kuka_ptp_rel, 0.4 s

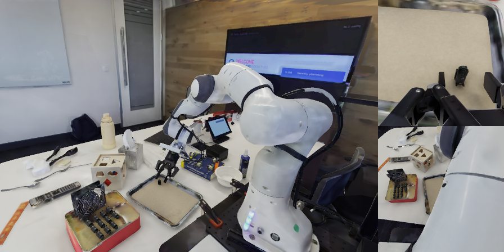R joints -22 71 3 -80 40 112 25, 554 -25 32, -20 76 -62, 96 28 3, 54. Camera -131 487 664, 65 -68 -35, -70 -71 6

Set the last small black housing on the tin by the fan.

PTP_REL {A1 -0.04, A2 0.48, A3 0.03, A4 0.73, A5 -0.26, A6 -0.56, A7 0.42}
GRIP(54.3)
